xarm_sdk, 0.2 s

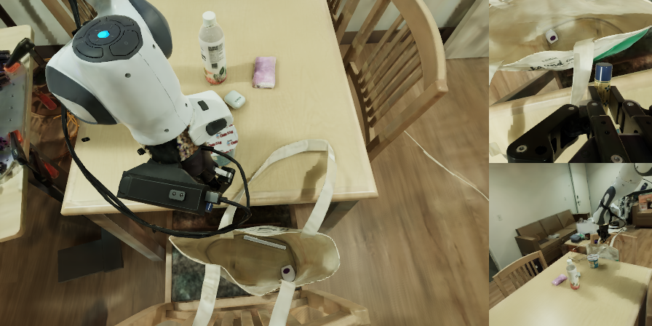R 556 -419 151, 18 -17 -97, -84 49 -24, 15. Camera 558 -645 707, 12 44 -89, 96 -26 0
arm.set_servo_cartesian([555.9, -418.6, 150.6, -166.0, -2.8, -121.0])
arm.set_gripper_position(147)

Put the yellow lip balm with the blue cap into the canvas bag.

arm.set_servo_cartesian([572.6, -456.0, 140.2, -164.8, -2.7, -123.2])
arm.set_gripper_position(3)
